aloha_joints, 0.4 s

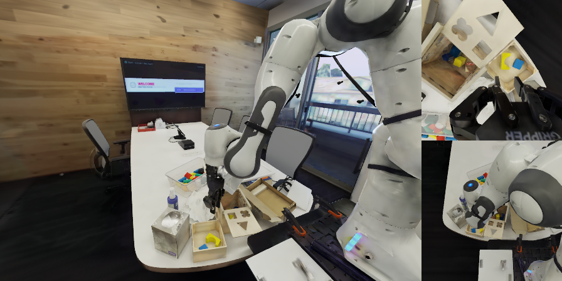R joints 39 23 6 -138 -11 161 20, 339 347 186, 0 -3 -100, -55 84 -3, 34. Camera -106 577 656, 86 -39 -34, -41 -91 2
[0.672, 0.409, 0.102, -2.413, -0.196, 2.801, 0.351, 0.38]

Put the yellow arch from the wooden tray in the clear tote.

[0.686, 0.396, 0.123, -2.429, -0.169, 2.823, 0.384, 0.39]
